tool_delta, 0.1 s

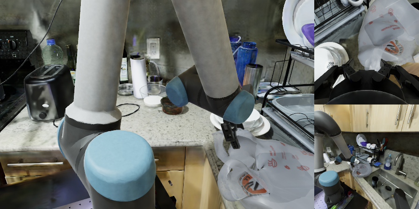R 261 432 635, 42 90 -8, -42 11 -90, 85. Camera 511, 0 44 90, 100 0 0

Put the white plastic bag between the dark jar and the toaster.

R501500504500500500500
